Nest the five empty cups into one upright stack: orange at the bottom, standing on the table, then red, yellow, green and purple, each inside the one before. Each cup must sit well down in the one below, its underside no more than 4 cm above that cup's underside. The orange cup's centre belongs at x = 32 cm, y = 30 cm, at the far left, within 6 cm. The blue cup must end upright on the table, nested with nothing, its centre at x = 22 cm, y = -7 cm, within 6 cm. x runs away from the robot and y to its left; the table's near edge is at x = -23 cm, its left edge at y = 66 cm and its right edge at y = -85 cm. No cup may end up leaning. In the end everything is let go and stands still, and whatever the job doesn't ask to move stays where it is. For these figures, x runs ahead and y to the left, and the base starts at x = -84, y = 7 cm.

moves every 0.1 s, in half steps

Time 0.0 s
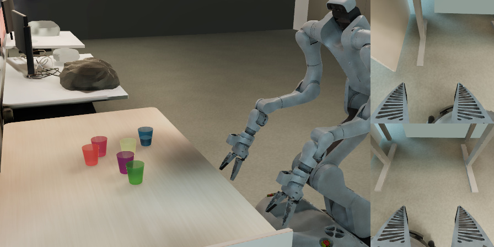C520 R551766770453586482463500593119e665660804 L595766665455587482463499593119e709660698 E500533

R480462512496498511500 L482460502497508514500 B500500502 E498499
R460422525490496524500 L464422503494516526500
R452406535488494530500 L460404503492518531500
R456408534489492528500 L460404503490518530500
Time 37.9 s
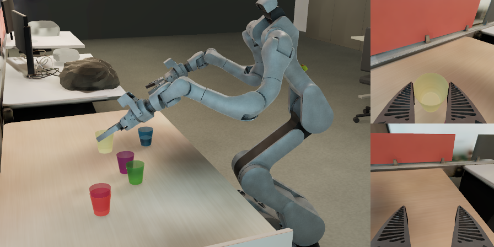C520 R444673848413547483480500598119e591655838 L412671669420558517522501598083e562624642 E500533

L497496169502436500490e527484475
L508502257498452500490e520488482
L532512298500460498490e518490486
L547506282504458499490e520490486
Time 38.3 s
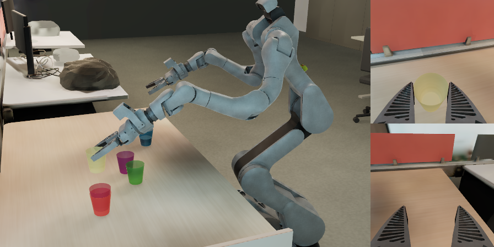C520 R444673848413547483480500598119e592655838 L415670619419558489487500599083e566622638 E500533

L545506316502464498490e516490488
L523510430500486498490e507496495
L504502484
hold
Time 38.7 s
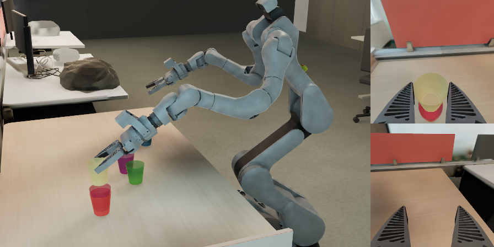C520 R444673848413547483480500598119e592655838 L419672603421559481476500597083e568620637 E500533

hold
hold
hold
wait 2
L498524500e500508504
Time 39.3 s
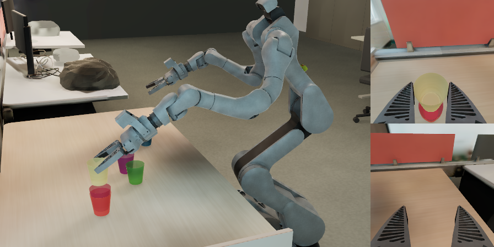C520 R444673848413547483480500598119e592655838 L419672602421558480476500597083e567621637 E500533

L496582498502498502490e498522514
L502632500e497532522
L510624503500500498504e498528520
L508562503e499514510
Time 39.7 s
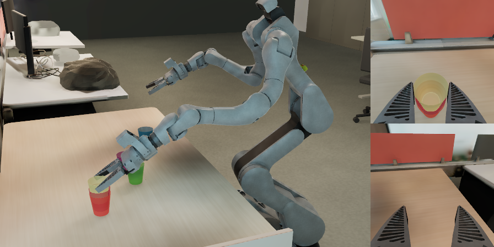C520 R444673848413547483480500598119e592655838 L419690602421558480475499597083e567625640 E500533

L504518502500500498490
L502506500
L502506500
L502504502500500500504
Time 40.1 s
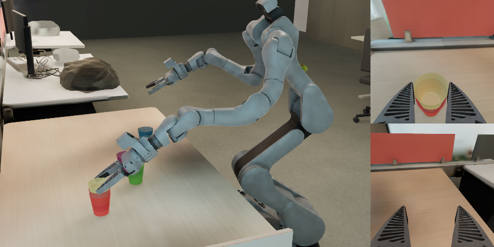C520 R444673848413547483480500598119e592655838 L419692602421558481475499597083e567625640 E500533

L502504502
L502504500498500500490
hold
hold
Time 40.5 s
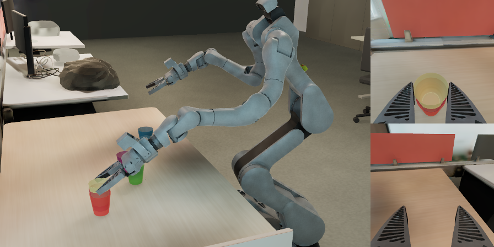C520 R444673848413547483480500598119e592655838 L419692602421558480475499597083e567625640 E500533

L500500500500500500504
hold
L500498500500500500528
L500498500500500500528
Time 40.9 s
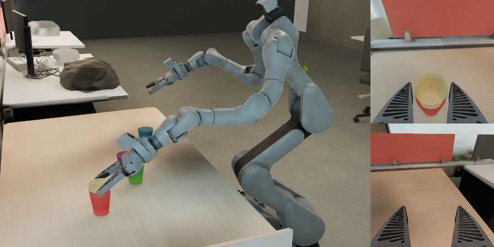C520 R444673848413547483480500598119e592655838 L419692602421558480476499597099e567625640 E500533

L500488500500500500518
L500478500
L520454504
L539436511
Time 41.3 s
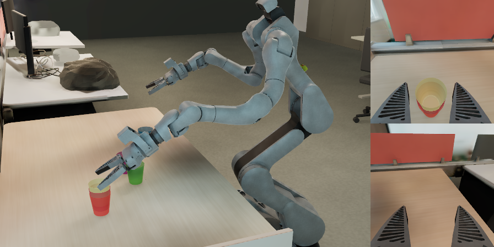C520 R444673848413547483480500598119e592655838 L421684603420557480475499597108e570626639 E500533

L551446530
L550460553
L529484542
L512504520
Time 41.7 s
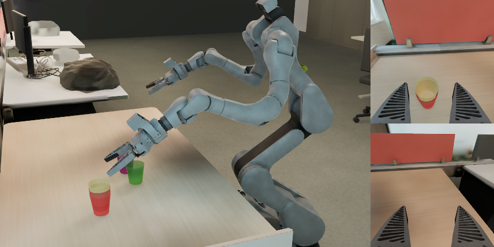C520 R444673848413547483480500598119e592655838 L428676608421557480475500597108e578628638 E500533

L503506504
L501504504
L501502504
L501502504
L501502504
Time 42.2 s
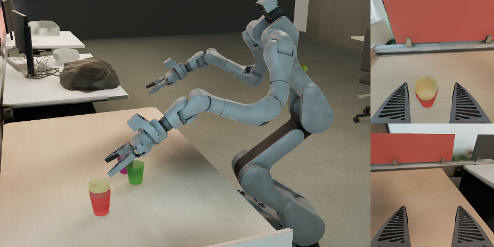C520 R444673848413547483480500598119e592655838 L428677609421558480475500597108e578628638 E500533

hold
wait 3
L503502510500504500500e506500499
L515510540498514500500e527504497
L532520581498526502500e553508494
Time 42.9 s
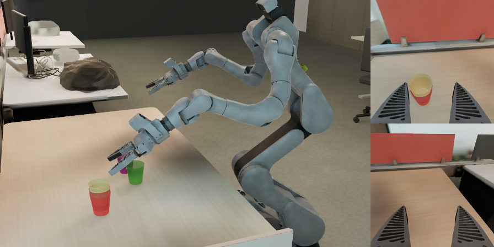C520 R444673848413547483480500598119e592655838 L430678615419558486482499598108e581628638 E500533

L552530617496538501500e575508493
L572540648496546500500e588504493
L588542666498550498500e588498493
L596540665500548498500e581492494
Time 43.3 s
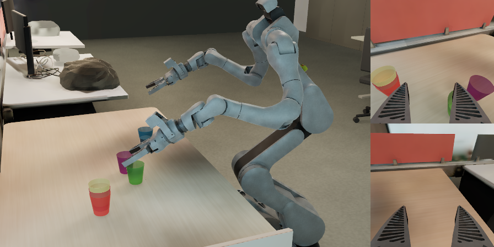C520 R444673848413547483480500598119e592655838 L444683646418557512514500599108e596629637 E500533

L589534640500540496500e565488496
L563526590499526496500e541490497
L528510536498510498500e516494498
L505502507
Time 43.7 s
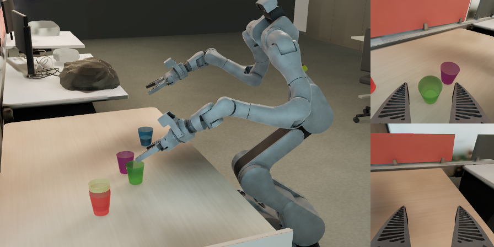C520 R444673848413547483480500598119e592655838 L454687661422558524529499596108e603628636 E500533

hold
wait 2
L486516500e490506503
L459558505502500502500e460520511
L437586508e437530518
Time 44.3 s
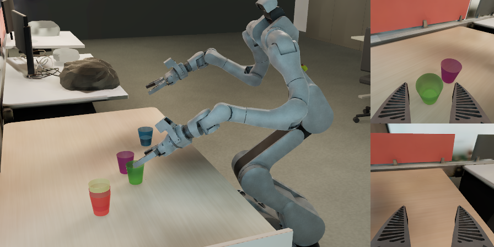C520 R444673848413547483480500598119e592655838 L450697663423559525529499596108e600629637 E500533

L442566509500500502500e441524517
L464518500e469510508
L482494496
L494496497
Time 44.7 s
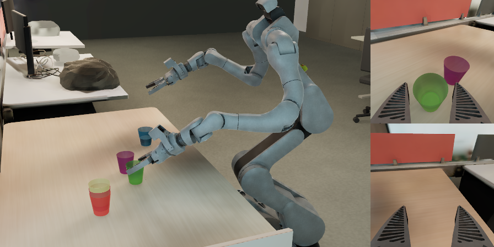C520 R444673848413547483480500598119e592655838 L445702664422558524529499596108e593632639 E500533

hold
hold
hold
hold
hold
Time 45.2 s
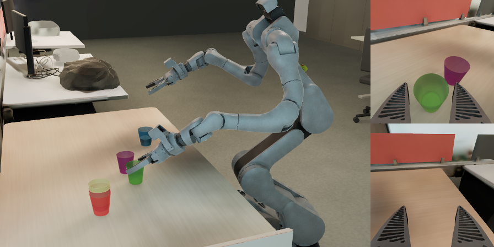C520 R444673848413547483480500598119e592655838 L444702663422558524529499596108e593632639 E500533

L500500500500500500466
L500500500500500500466
L500500500500500500483
L500500500500500500493
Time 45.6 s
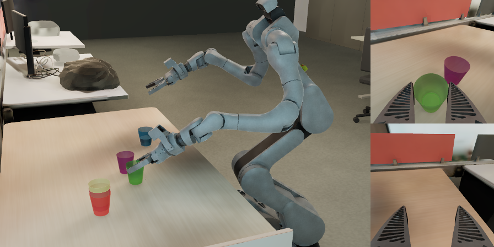C520 R444673848413547483480500598119e592655838 L444702663422558524529499596084e593632639 E500533

L500500500500500500492
L500500500500500500492
L500486500
L500470498
L490442470500494500490
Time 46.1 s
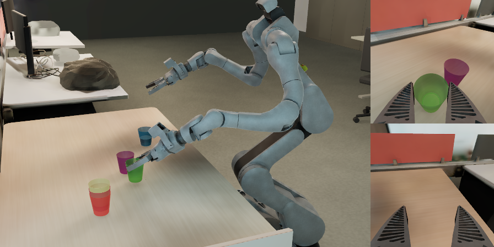C520 R444673848413547483480500598119e592655838 L444698662422558524529499596084e593631638 E500533

L479424445498488500490
L469422426498484502490
L465428421500484500490
L464434415500486500490
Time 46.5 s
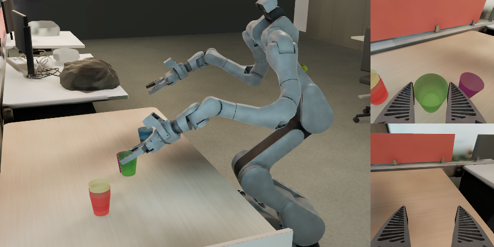C520 R444673848413547483480500598119e592655838 L438684648420558515519500598084e590627636 E500533

L461432409500486500490
L461432410500484500490
L461428410500484500490
L461428410502484502490
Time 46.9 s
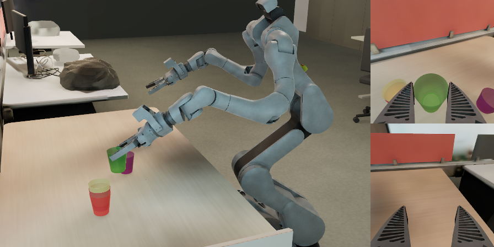C520 R444673848413547483480500598119e592655838 L430672630419558507508500600083e582622634 E500533

L463430411502486502490
L478456449500492500490
L491478479
L500498496
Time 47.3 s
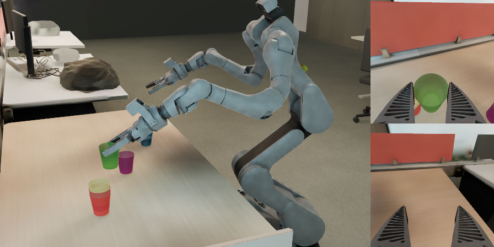C520 R444673848413547483480500598119e592655838 L426664622418558503504500600083e578618633 E500533

L502502496
L502502496
L502502496
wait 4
L495500493e494498499
L479502473502500500490e480488500
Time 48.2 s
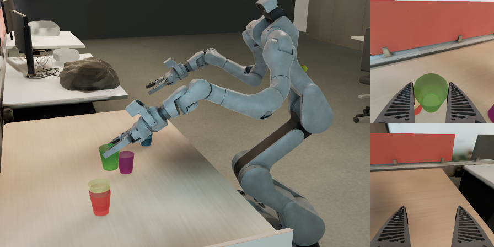C520 R444673848413547483480500598119e592655838 L426666620419559503503500600083e576617632 E500533

L464502451e462474497
L458494430e454462496
L463486421e454458496
L473484426e462460497
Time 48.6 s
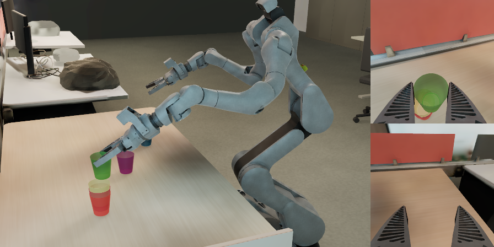C520 R444673848413547483480500598119e592655838 L420668608419559504504499600083e569611632 E500533

L484482450e474472499
L491484477e490486499
L495490495
L496494501
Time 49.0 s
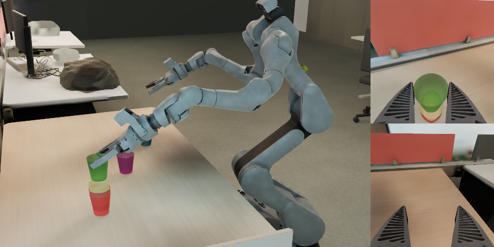C520 R444673848413547483480500598119e592655838 L419667603419558503503500600083e566608632 E500533

L498496504
L498496504
L498496504
L498498504
hold
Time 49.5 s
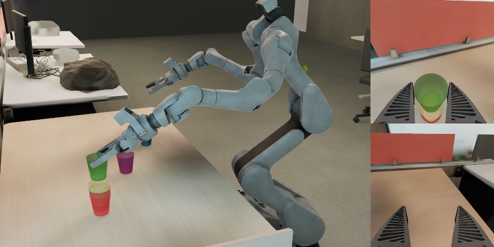C520 R444673848413547483480500598119e592655838 L419666603419558503503499600083e566608632 E500533

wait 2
L498524500e496506503
L496580498e486524514
L500628500e477538523
L507622505e481534522
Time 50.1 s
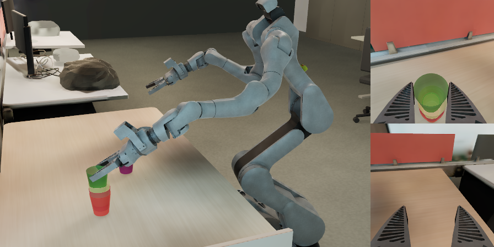C520 R444673848413547483480500598119e592655838 L418682602418558503503499600083e563611635 E500533

L505564505e491518511
L502518500
L502504500
hold
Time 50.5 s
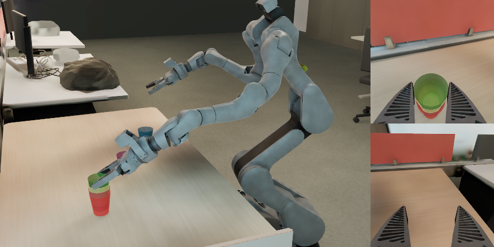C520 R444673848413547483480500598119e592655838 L419687603418558503503499600083e562613636 E500533

hold
L502502500498500500528
L502500498498500498528
L502490498498500498520
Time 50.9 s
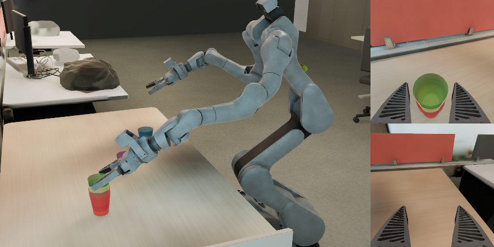C520 R444673848413547483480500598119e592655838 L419687603419558503504499600107e563613635 E500533

L500476498
L518454498
L538440499
L546448520
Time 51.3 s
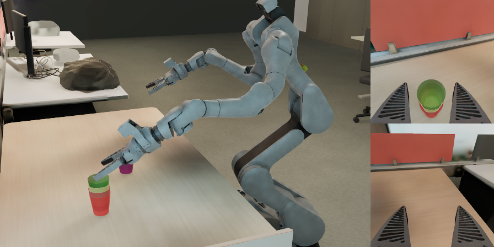C520 R444673848413547483480500598119e592655838 L422675603418557503503500600109e569612633 E500533

L543458544
L528486536
L514508516
L503508504
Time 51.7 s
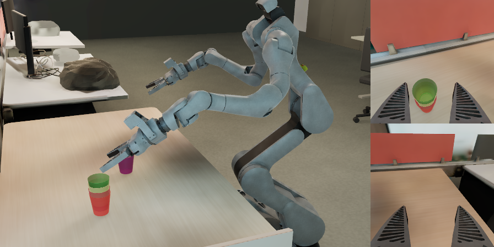C520 R444673848413547483480500598119e592655838 L426672608419558503503500600109e576613631 E500533

hold
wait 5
L499510542500510500500e502506502
L498534649498536500500e505522509
L515562772496564500500e510540515
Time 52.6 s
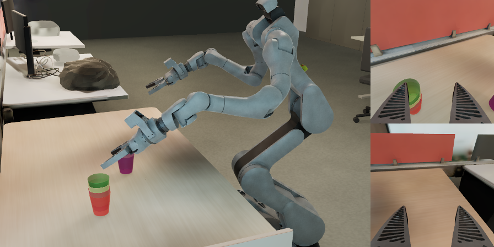C520 R444673848413547483480500598119e592655838 L427676628421559516520501598109e576615632 E500533

L550574841500578500500e518550520
L544546713502548500500e512532514
L556532680504540500500e513528512
L555522656502536502500e511522509
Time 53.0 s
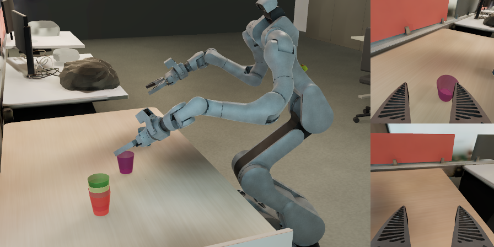C520 R444673848413547483480500598119e592655838 L437686675432559544554499584109e578622635 E500533

L538516599502524500500e507514507
L508502519
hold
L496496498
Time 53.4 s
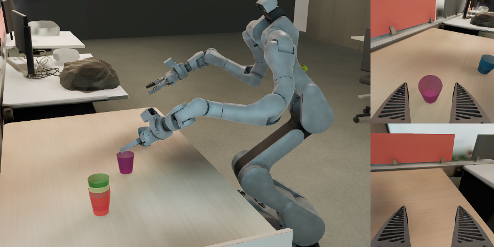C520 R444673848413547483480500598119e592655838 L440687683435559549560499580109e579623635 E500533

L496498498
L496498498
hold
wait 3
L487518504502498500500e491510507
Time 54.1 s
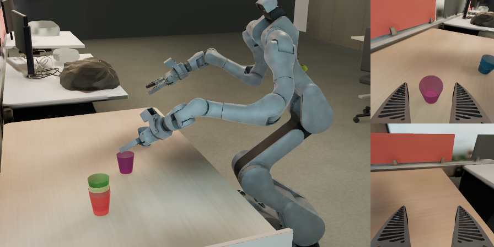C520 R444673848413547483480500598119e592655838 L440688683435558549560499580109e578624636 E500533

L464560518e465526526
L447588534e443536541
L451568538500500502500e447528538
L471522521e472512519
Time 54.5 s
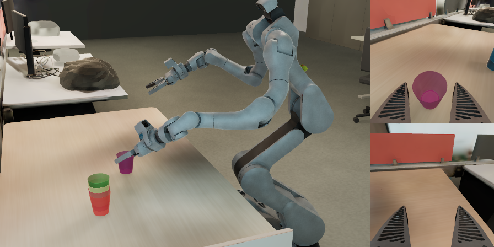C520 R444673848413547483480500598119e592655838 L433703689436559549560499580109e570629642 E500533

L487498504
L496496498
L497498496
L499498496
L499498496
hold
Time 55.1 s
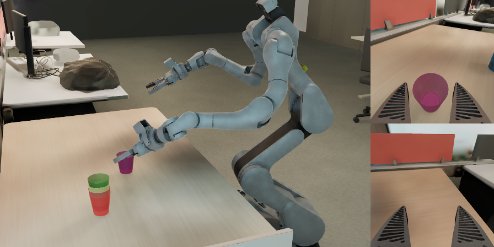C520 R444673848413547483480500598119e592655838 L432702689435558549560499580109e569629642 E500533

hold
hold
L500500500500500500466
L500500500500500500466
L500500500500500500483
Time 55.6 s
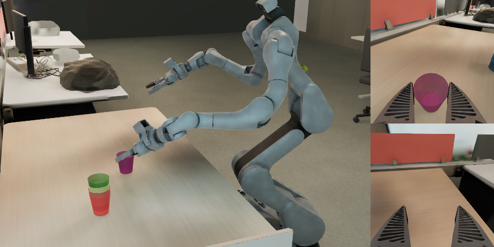C520 R444673848413547483480500598119e592655838 L432702689435558549560499580084e569629642 E500533

L500500500500502500492
L500500500500502500492
L500500500500500500492
L500486502
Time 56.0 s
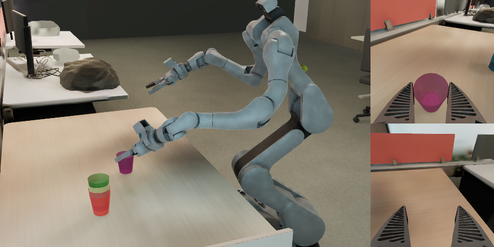C520 R444673848413547483480500598119e592655838 L431702689435558549560500580084e569629642 E500533

L502472502
L502440500
L502416500
L502406500
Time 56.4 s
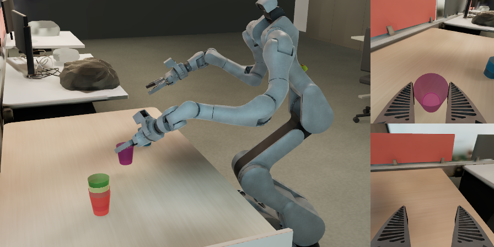C520 R444673848413547483480500598119e592655838 L432689689435558549560499580084e570626639 E500533

L500404500
L500402502
L500402502
L500440502
